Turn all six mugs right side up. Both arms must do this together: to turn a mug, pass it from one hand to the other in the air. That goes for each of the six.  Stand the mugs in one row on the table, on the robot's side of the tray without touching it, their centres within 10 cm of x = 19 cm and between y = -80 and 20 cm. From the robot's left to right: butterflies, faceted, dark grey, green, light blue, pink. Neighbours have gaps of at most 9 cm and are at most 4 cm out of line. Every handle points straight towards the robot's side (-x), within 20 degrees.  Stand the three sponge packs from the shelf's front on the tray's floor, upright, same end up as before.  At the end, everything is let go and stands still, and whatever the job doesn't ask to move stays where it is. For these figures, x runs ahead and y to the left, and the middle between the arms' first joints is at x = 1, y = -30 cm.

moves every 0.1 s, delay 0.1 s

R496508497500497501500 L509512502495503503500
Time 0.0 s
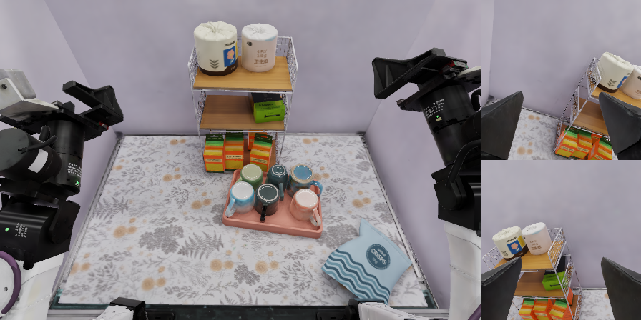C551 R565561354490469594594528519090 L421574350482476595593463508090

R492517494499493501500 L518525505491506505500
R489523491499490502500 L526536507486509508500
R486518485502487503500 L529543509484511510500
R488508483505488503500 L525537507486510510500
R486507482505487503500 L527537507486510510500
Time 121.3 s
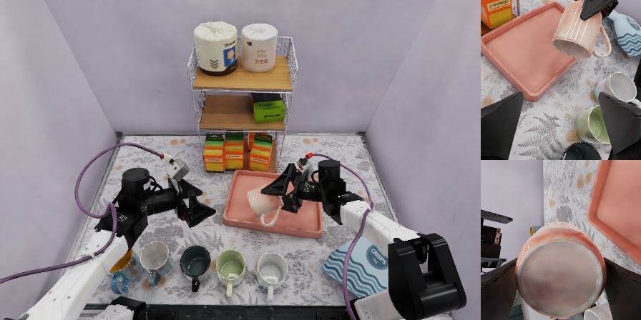C551 R514674352414533538537593501087 L472659342586525544550470419090

R470435492504498536490 L498471507510503479500
R471439493503499536490 L497472508509503480500
R473445494501500535490 L496474508509503480500
R473446494501502533490 L495475506509503482500
R475445496503504530490 L496476503509503484500
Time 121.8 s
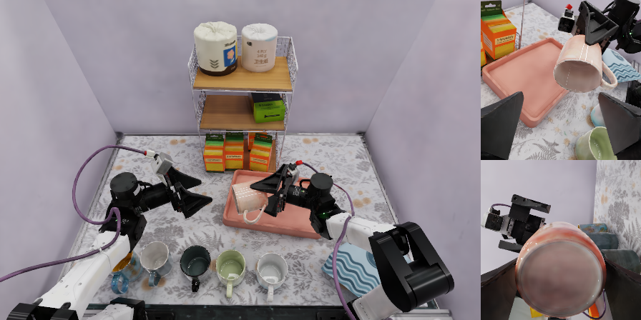C551 R501664349407505537502600492087 L470652348588502547544464418090

R479445497505505527490 L497478500508503487500
R484450499507505521490 L498480498507502490500
R489456501508505516490 L497485497506502492500
R492461502508505512490 L497490496505501494500
R493464503508505510490 L497495497503501495500
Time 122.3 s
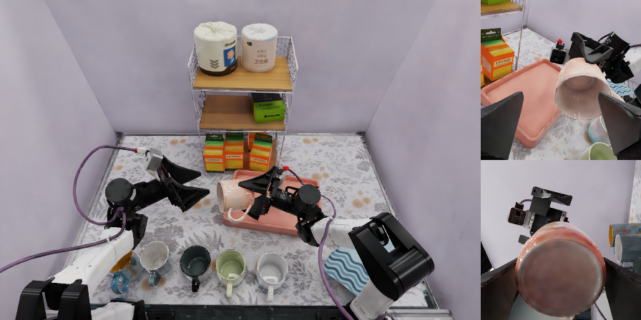C551 R491658346408489538484598487087 L470646350588487545538464415090

R494465503509505508490 L497498497502501496500
R494465503509505508490 L497498498502500496500
R494464504509504508490 L497499498501500496500
R493464504509504508490 L497499498501500497500
R495464505510504507490 L497500498
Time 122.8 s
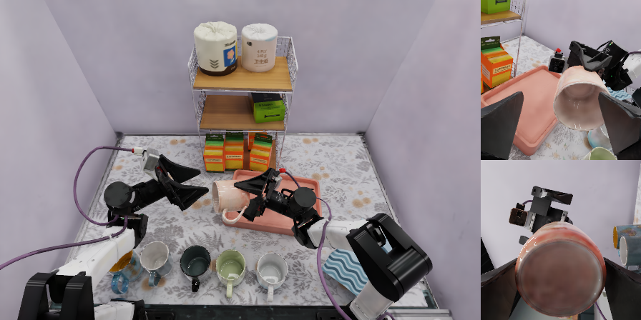C551 R488657345409488539482597487087 L469644350588482544536464414090

R497465506510504507490 L497501498
R500466507509504507490 L497502498
R501467507509504507490 L497502498
R500467506509503507490 L498503499
R500467506509503507490 L499502499
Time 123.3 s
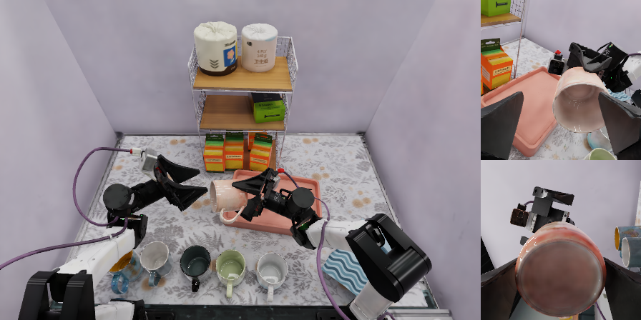C551 R487656345409488540481597487087 L469644350588481544536464414090

R501469505509503506490
R502477502507502505490
R502485499505501503490
R502490497504500502490
R502492497503500502490
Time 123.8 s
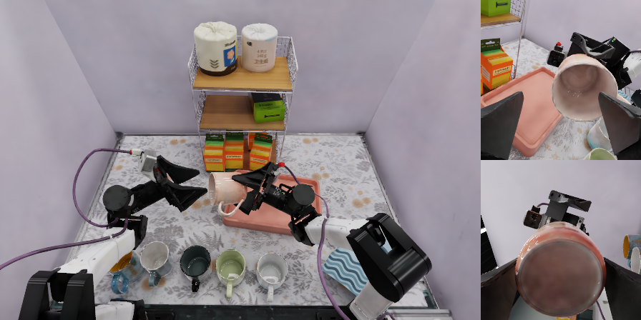C551 R486650347411481541477597493087 L469644350588480544535464414090

R501493497
R501494498
R501496498
R501498499
R500499499
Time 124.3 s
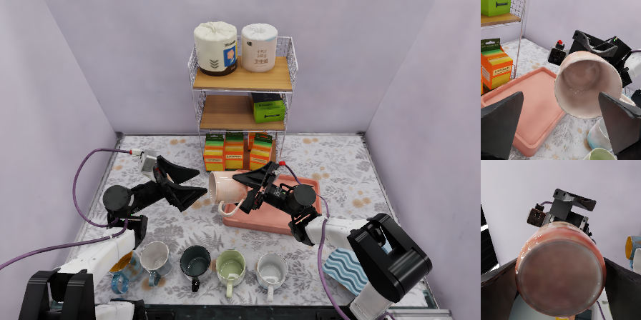C551 R487649347411479541475597495087 L469644350588480544535464414090

hold
hold
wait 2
L508502504500500500493
L515503507500500500493
L520504509500500500486
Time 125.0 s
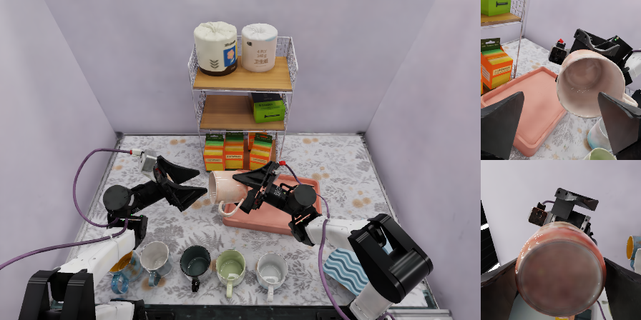C551 R487648346411479541475597496087 L469645350588481544535464414086

L520501510502499500486
L516496510503498500486
L512492511504497500486
L510489511505497499486
L510488510505497499486
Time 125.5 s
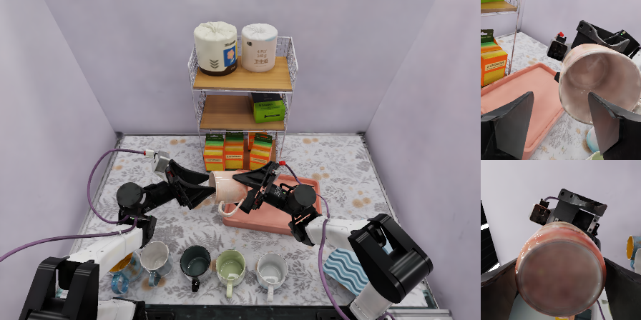C551 R487648346411479541475597496087 L475649352589483543534461414059

L510489510505498499486
L511488509505498500486
L509487508505498500486
L506486506505498499486
L504487506505498499486
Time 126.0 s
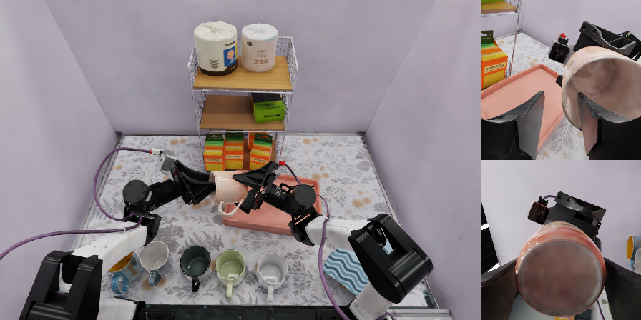C551 R487648346411479541475597496087 L478650353588483544535461415038

L503487505505498499486
L503487505505499499486
L503487504505499499486
L502488504505498499488
L502492502503499500491
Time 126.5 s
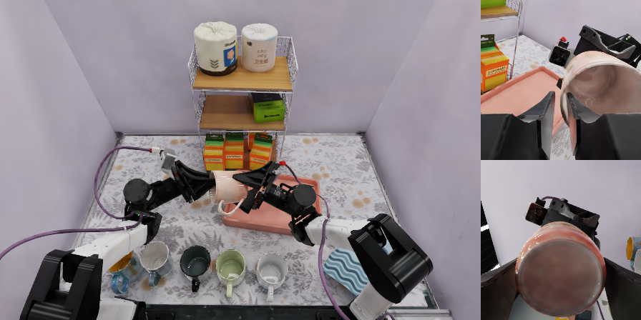C551 R487648347411479541475597496087 L478648354588482544535463414013

L501495501502499500493
R500501498 L499496501501499500495
R500501497 L499497501
R499501497 L499497501
R500501497 L499497501
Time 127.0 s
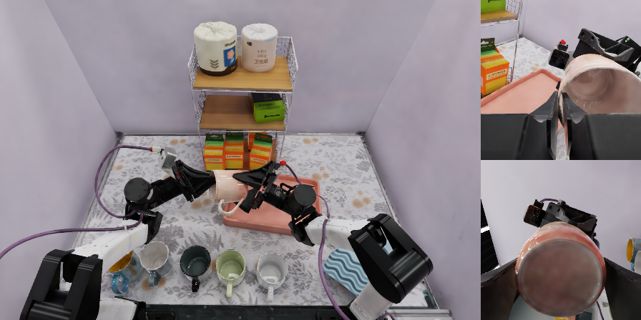C551 R487648347412479542475597496087 L479648354588482544535464414005

R500501498 L499497501
L499497500
R500501498 L499497500
R500501498 L499497500
R500501498 L499498500
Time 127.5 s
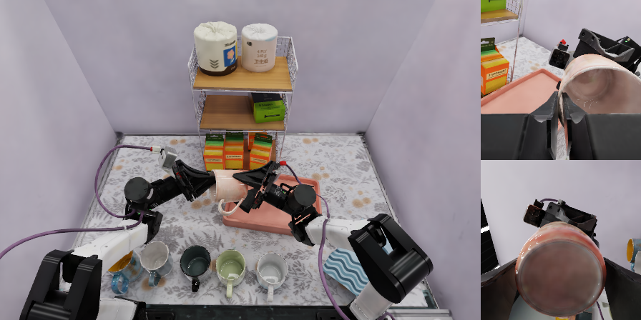C551 R487648347412479542475597496087 L479647354588482544535463414005

R499501498 L499498500
R499501498 L499498501
R499501498 L499498500
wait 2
R499501498
R500502499
hold
R500502499499499499514
R499502498
R499502499
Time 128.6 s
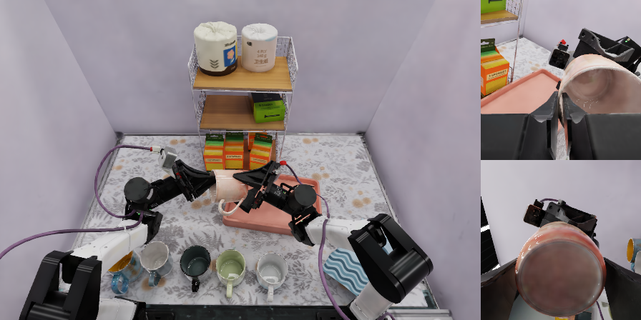C551 R487648346411478540475597496089 L479647354588482544536465414005

R500501502
R501502506499503500500
R501502507499504500500
R515506512499504499500 L507503495498501503497
R528509516500505499500 L513506491497501506497
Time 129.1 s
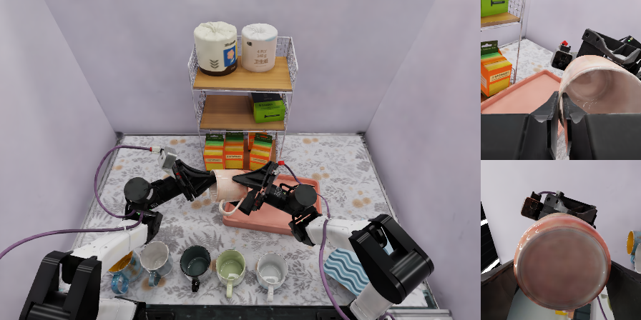C551 R487648345410479537475597496090 L479647355588481545537466414005

R529510515500504498500 L513506491497501507497
R536509521503507494500 L518510488496501510497
R535505523506507490500 L520514488494501513497
R530505521507507488500 L519515489494500513497
R532504528509510484500 L524522485492501516497
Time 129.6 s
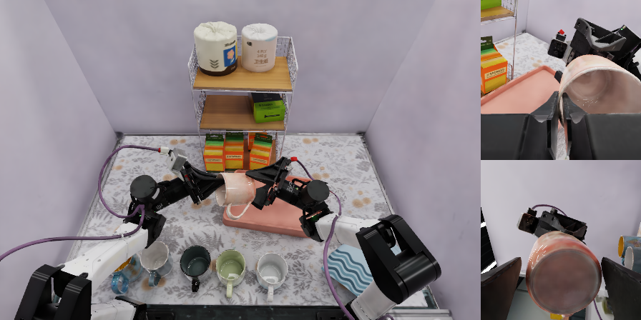C551 R497649351411482541479598499090 L484647351588488546540469414005

R529504532511511481500 L527528482490500520497
R529505536512511477500 L533528480490500522497
R530509538512512475500 L534523477492500523497
R531514538510512474500 L532522477493499523497
R531517537509512473500 L529522478493498524497
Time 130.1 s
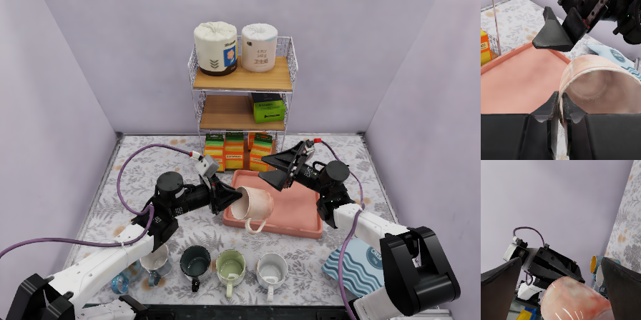C551 R510644362415490552499598518090 L497654344588513545547471417005

R531518535509512473500 L529523479493499524497
R531517533510513473500 L530525480492499524497
R530517531510513474500 L531528480491499524497
R531517531511514474500 L531528479491499524497
R532516532511515474500 L531526478492499523497
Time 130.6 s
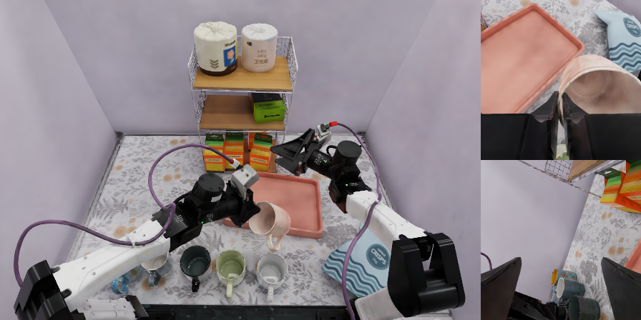C551 R520645373422503562528591531090 L509661335579541545556480419005

R533515533512516474500 L531522478492499522497
R533515532512516474500 L531521477492499521497
R533515531512516473500 L531522476491499521497
R533515530512517473500 L530523475490498521497
R534515530512517473500 L529524474489498522497
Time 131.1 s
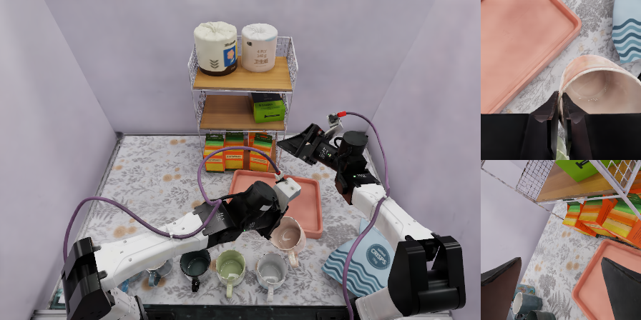C551 R529646382434511574555574539090 L523667327564564542560492420005

R534516530512517474500 L528526473489498522497
R534515529512517474500 L526528472489498523497
R533514528511517475500 L520537472489498521497
R532513527511516475500 L514545473490498520497
R527512524509514479500 L505543477491498517497
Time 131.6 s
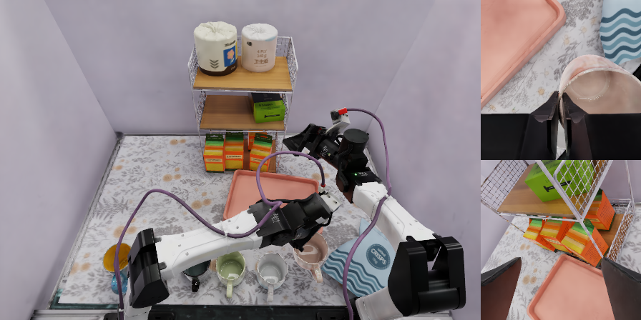C551 R538648389449513585578550539090 L537674320547579538562501421005

R525512523509513480500 L499544483492498513497
R523511522509512481500 L497539488494498508497
R521512522508512482500 L497535491495499505497
R517514518505509486500 L498529492495500503497
R517518518504509486500 L500529492495500502497
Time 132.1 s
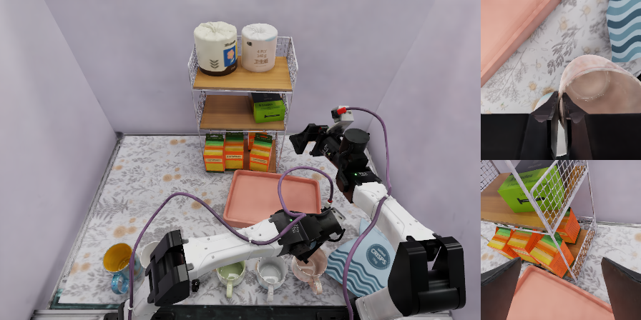C551 R545647394462510592590529534090 L538687316535586536563506423005

R515520517503509487500 L501528492496500501497
R515521517503509487500 L501530492496501501497
R513523516502508488500 L500528491496501502497
R512524514501507489500 L501523491496501501497
R511526513501507489500 L502521492496501500497
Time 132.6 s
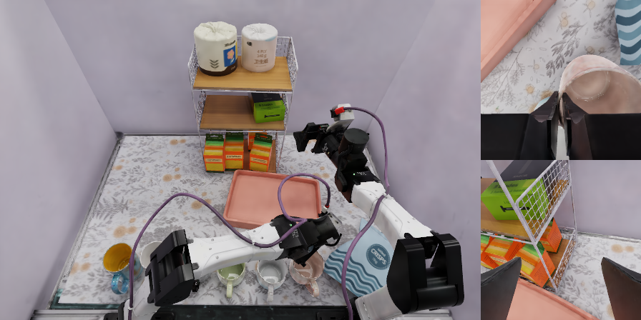C551 R549645397470506595594516529090 L538693316535587536563507423005

R511527512500508489500 L501523491496501501497
R512529513500508488500 L499524490495501502497
R512529513500508489500 L499522491495501502497
R510529511499506491500 L499520491495501502497
R508529509497505493500 L499519490495501502497
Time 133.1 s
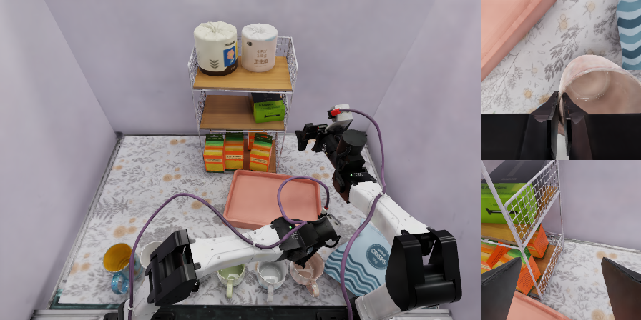C551 R551645399475502597597505525090 L538695317536586537564506423005

R506527507496504495500 L498518490495501502497
R505526507495504496500 L498518490495501502497
R504527506495503496500 L498517490495501502497
R504527506495503496500 L498516490495501502497
R503526505495502497500 L498514490495501502497
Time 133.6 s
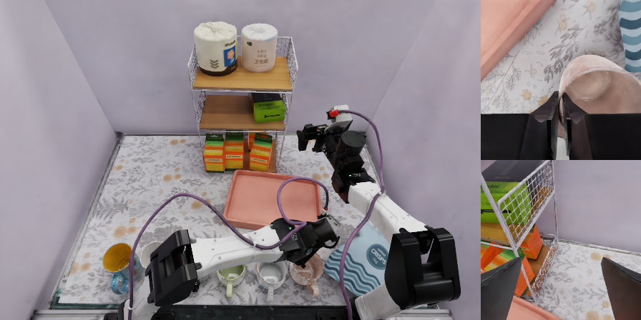C551 R552646400477502597597502523090 L538697317536586536564506423005

R502519503496502498500 L499511491496501502497
R501507501 L500506493497501501497
L500502496
R500497500 L500501498
R500497500
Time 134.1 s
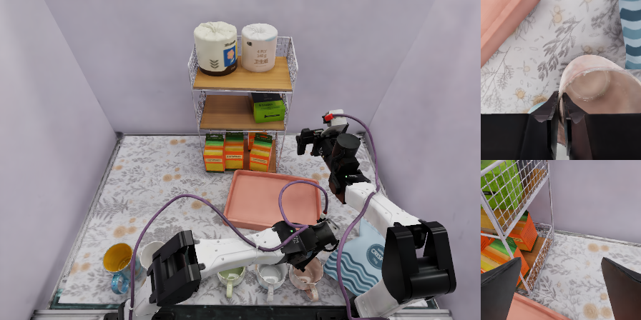C551 R553653401480507598598501520090 L538700314535588533563504423005

R500497500
R500497500
R500497500
R500497500
R500497500
R500497500
R500497500
R499497500
R499497499
R499497499
R500497500
R500498500
R499497500
R499498500 L499492500500501500540
R499498500 L499484500500501500540
R500498500 L499472500500500500540
R500498500 L498465499500500501540
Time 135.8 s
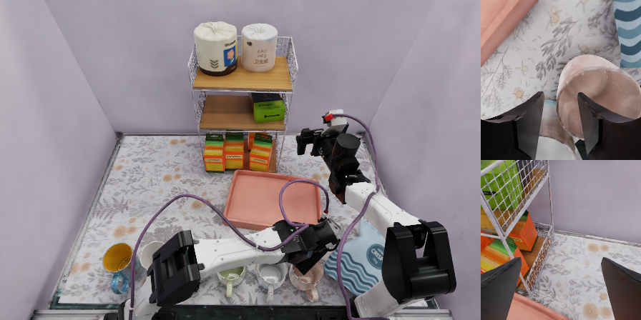C551 R553653401480507598598501520090 L539698314536588533563503422043

R505497500 L495459500500500502540
R509496500 L491458500500500503532
R509495500 L488473499500500505510
R514494500 L478482507503497505500
R517493499 L470488516506493505500
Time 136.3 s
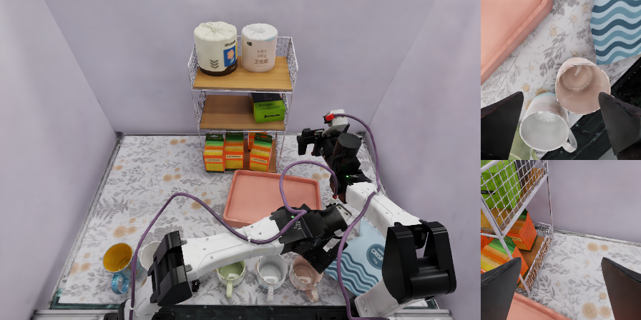C551 R554653401479507598598501521090 L541680315540585534563501422090

R518492499 L466485524508491503500
R508493498 L460482534512488499500
R496494498 L458478541515486495500
R487494498 L461480542517486493500
R486495498 L467481545519486491500
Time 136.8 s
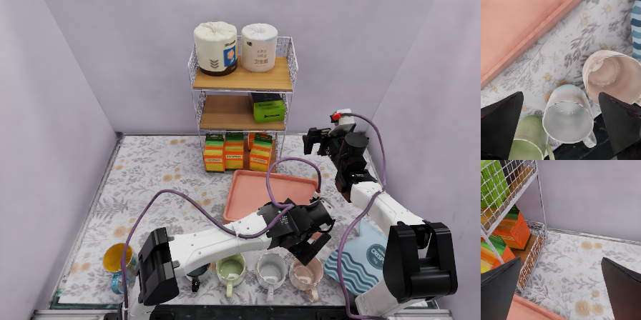C551 R558653402480508598598501520090 L529681322532585543570509429090

R485495498 L470486546520486491500
R489496499 L471489544519486492500
R496496500 L471487546520485492500
R500496500502503500500 L472485548521485491500
R503496501502503500500 L473484545521486491500
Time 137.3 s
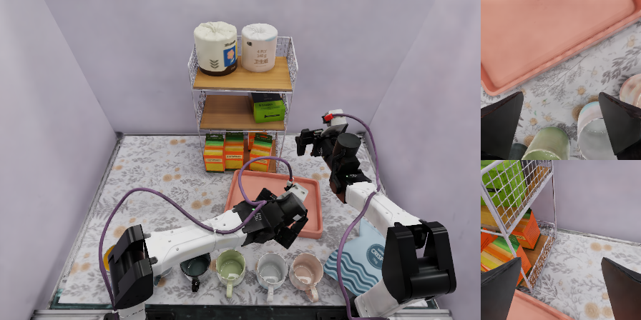C551 R552653401477508597597501523090 L518681335529575560581514443090

R503496501 L472485546521486491500
R502496501 L472484547522485491500
R502496501 L475484543521486492500
R502496500 L475484545521485492500
R501496500 L476484546522484491500
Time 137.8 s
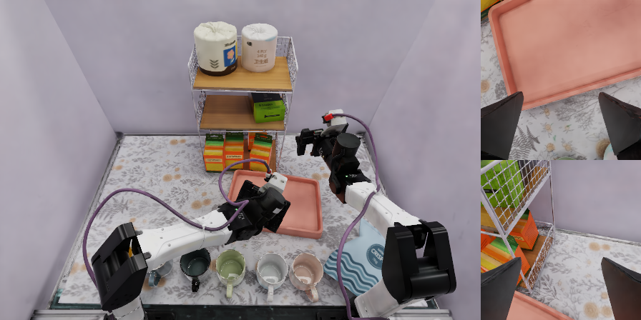C551 R553653401479508597598501521090 L509683350523561576590517459090

R501497500 L478484540520486492500
L477485543521484492500
L477487545522483492500
L480490539519485493500
L479499541519484495500
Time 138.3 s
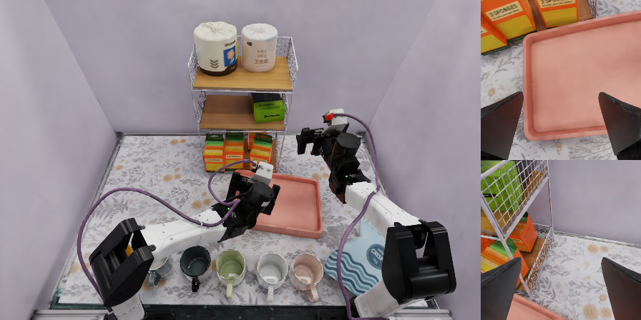C551 R553652401480506598598501520090 L503681364515542589596514477090

L479502542519483495500
L482500535517485496500
L480501538517484495500
L479498539519482494500
L481496534517485494500
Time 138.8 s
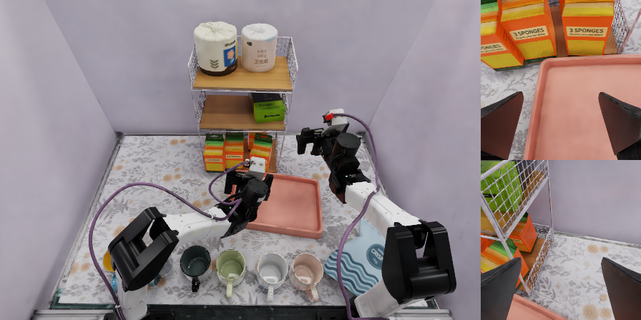C551 R553652401480506598598501520090 L499684378503526597599512494090

L481496535517484494500
L483488534517486493500
L486483534517486492500
L486484527514488494500
R499502499 L486487522511491496500
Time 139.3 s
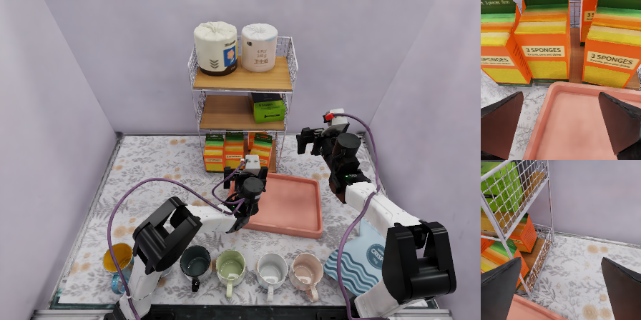C551 R553652401480506598598500520090 L495688392489510599599506511090

R499502500 L488489517508493497500
R500502500 L490491516506494498500
R500502500 L490493514505495498500
R500502500 L490495512504496499500
R500502500 L490497511503496499500
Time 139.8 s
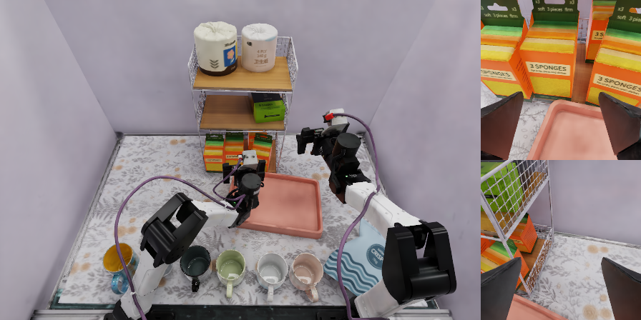C551 R553652401480506598598500520090 L494687397485505599599502515090

R500502500 L491497511503496499500
R500502500 L492497512503497499500
L492497509503497500500
L493496506502498500500
R500502500 L494495504
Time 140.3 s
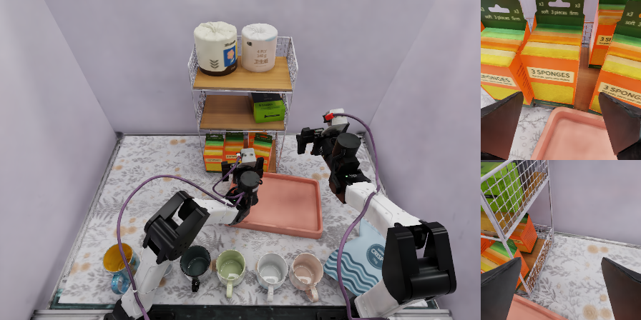C551 R553652401480506598598500520090 L493688400483504598599501517090

L495495503
L495494502
L495494502
L496495502
L497495502
L498496501
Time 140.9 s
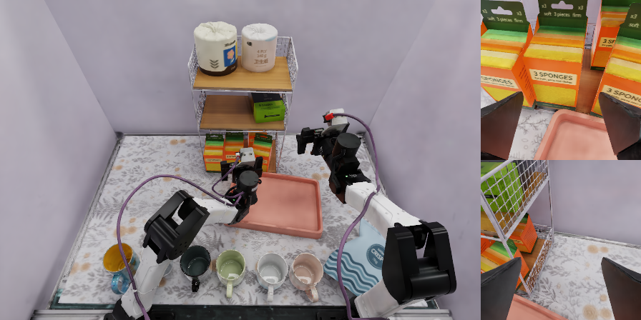C551 R553652401480506598598500520090 L492687401482503598598501518090

L499498500
hold
hold
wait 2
L497500500500499500491
L495500501500498500491
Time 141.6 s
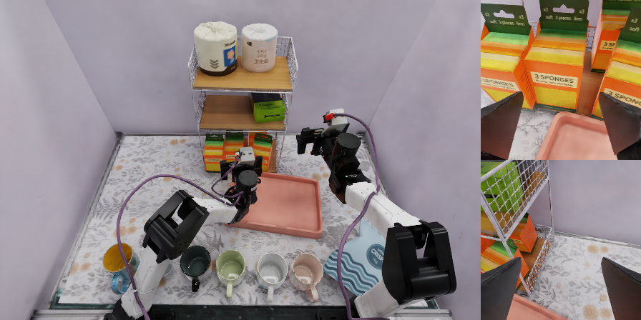C551 R553652401480506598598500520090 L491687401482502598598501518089

L496500505500499500493
L498500508500501500500
L497499515
L497502519
L498505520
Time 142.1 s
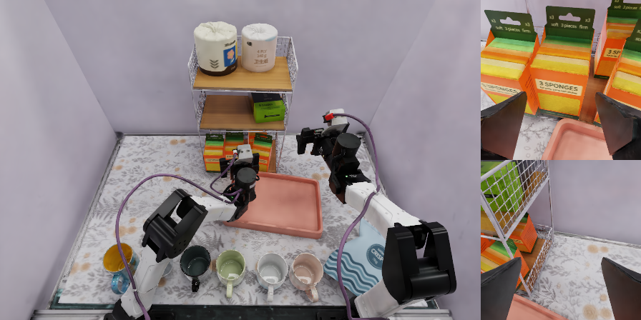C551 R553652401480506598598501520090 L489684404480501598598499520082

L500510516497502503500
L502513512496502503500
L503513510496502503500
L502513510496502503500
L500513510496502503500
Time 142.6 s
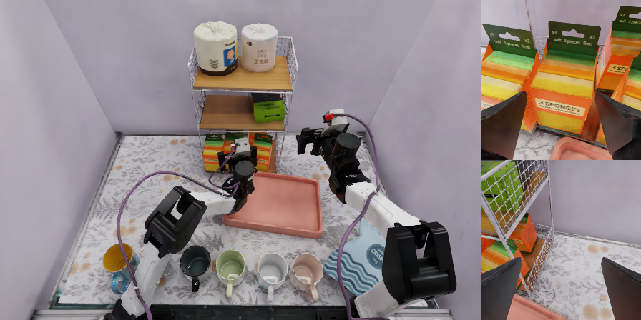C551 R553652401480506598598501520090 L488683410478500598598498522082

L500513510496502503500
L500513510496502503500
L501512507496502503500
L501513504496502503500
L501513502497502503500
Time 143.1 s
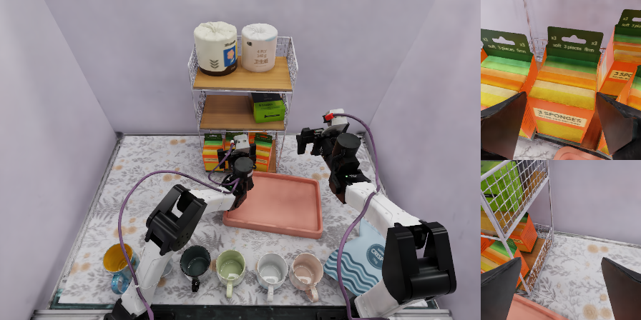C551 R553652401480506598598501520090 L487683413478500598598498522082

L502512502497502503500
L501512502497502503500
L501512502497502502500
L501511501497502502500
L500508501498501502500
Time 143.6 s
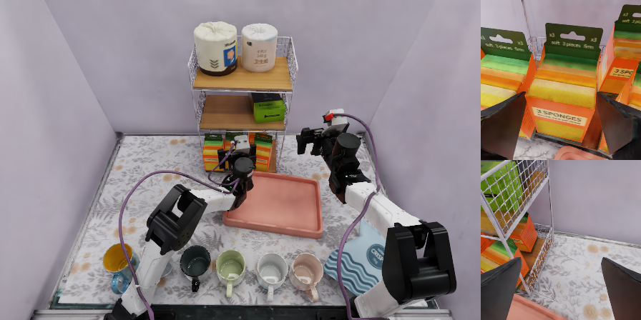C551 R553652401480506598598501520090 L488685413479501598598499521082

L500505500
L500503500
hold
hold
hold
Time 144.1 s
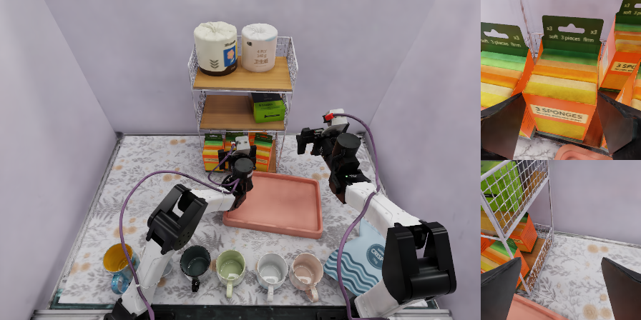C551 R553652401480506598598501520090 L488687413480502598598501520082

hold
R505499493498500500500 L500499500500500499460
R511498487496500499500 L500499500500500499460
R517496479494500499500 L500499500500500499460
R522489472493500498500 L500499500500500499460
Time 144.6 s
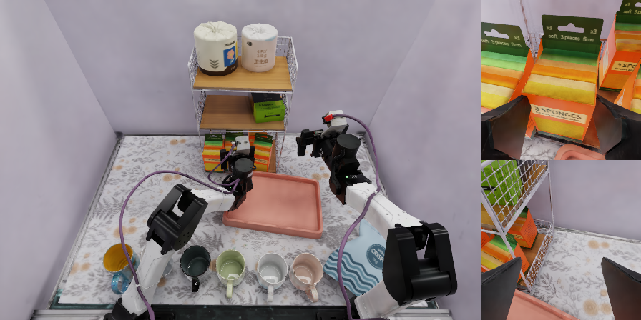C551 R554654399479511597598501521090 L488687413480502598598501520069

R527484467493500498500 L500490500500500499460
R526487464491499497500 L500480501500500500460
R524494463489499497500 L501471495
R523499462487498496500 L502463489
R521501460486498496500 L503459478
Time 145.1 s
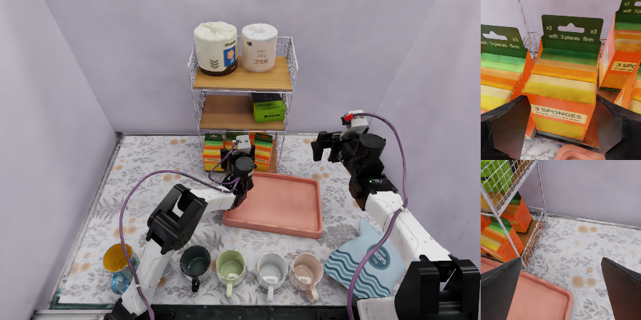C551 R563648388481518596598502519090 L488686413480504598598503520069

R520499459486498496500 L506457468503500497490
R517494458487498496500 L507461460504500497490
R516489458488498496500 L511468455503500497490
R514487457488498496500 L513473454503500497490
R513488456488498496500 L512474456503500497490
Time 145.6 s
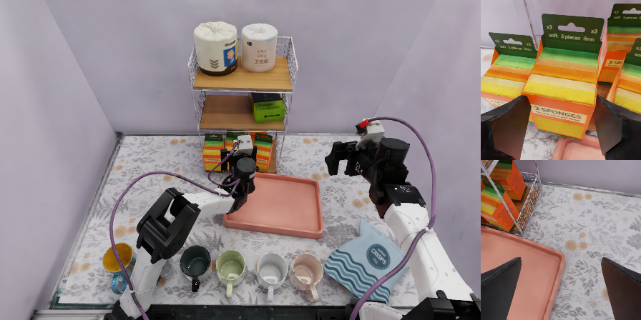C551 R571649373483536592598502518090 L489679404481505598598505519069

R509490454487498496500 L511473458504500496490
R507493453486498496500 L512472459504500496490
R504494453486498496500 L515471460504502495490
R503495454486498496500 L519471460504503495490
R502496461488498497500 L523472460504504495490
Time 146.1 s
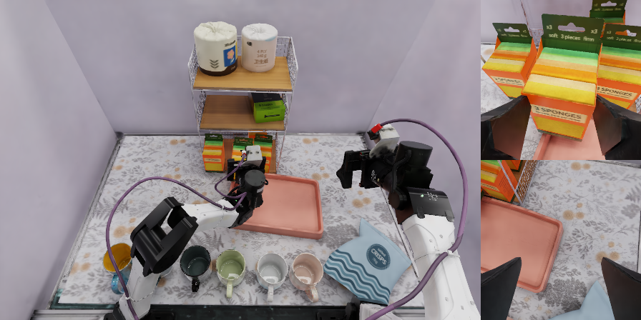C551 R575646357484550585598501517090 L496675391484505599599506516068

R501496467490498497500 L527473460503505496490
R501496474493498498500 L526476463502505497490
R500495483496498498500 L529479467502506497490
R501493490 L532480473502506497490
R500491495 L537479476502506496490
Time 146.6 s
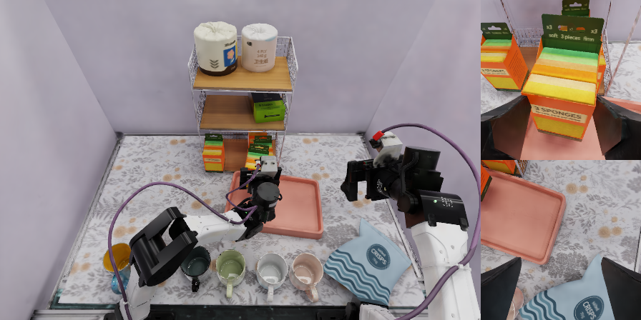C551 R575648347484561578598502518090 L508672379493504600600505507069

R501489498 L531478482502504496490
R501488499 L535485487502505496490
R501487499503499499500 L538497491501505498490
R501488500503499499500 L544505494500505500490
R500493500 L538505493499505500490
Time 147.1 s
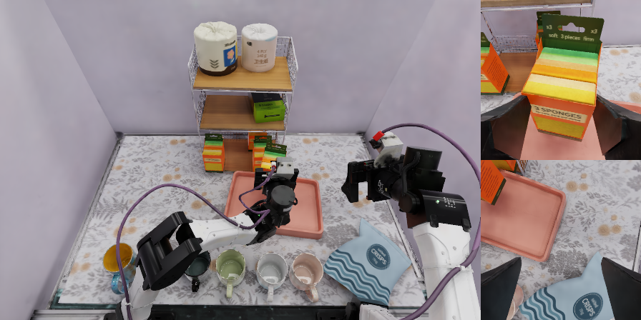C551 R575646346485560578598501519090 L523666375501502600600501499069

R500498500 L540503494500505500490
L541500496500506499490
L548499500501506498490
L538502498500506499490
L539509496500506500490
